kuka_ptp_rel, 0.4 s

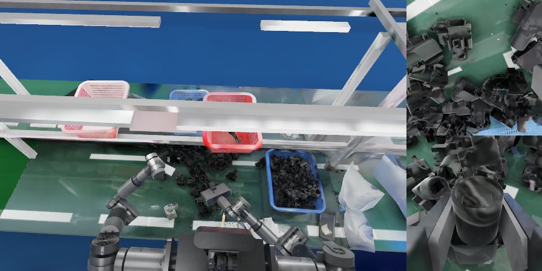R joints 125 -92 -139 -90 3 60 30, 478 55 99, 73 44 -53, 48 -88 -6, 24. L joints -124 -77 134 -116 -34 113 148, 498 273 176, 21 -14 -97, 44 90 -3, 80. Camera -88 47 1424, 57 3 -82, 6 -100 0

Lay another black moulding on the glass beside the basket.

R: PTP_REL {A1 0.20, A2 0.35, A3 0.43, A4 -0.90, A5 0.62, A6 0.64, A7 -0.22}
R: GRIP(11.7)
L: GRIP(80.0)
